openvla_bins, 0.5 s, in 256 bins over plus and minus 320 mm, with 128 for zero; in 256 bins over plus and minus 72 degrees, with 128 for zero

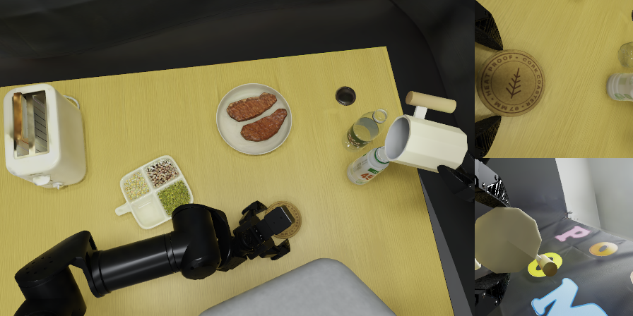R 345 -17 667, -83 -44 -34, 13 -75 65, 80. L 104 172 992, 48 -8 87, 54 81 -22, 90. Camera 1017, 0 -26 -96

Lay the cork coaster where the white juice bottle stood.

128 128 128 128 128 128 107 130 130 129 128 128 128 231
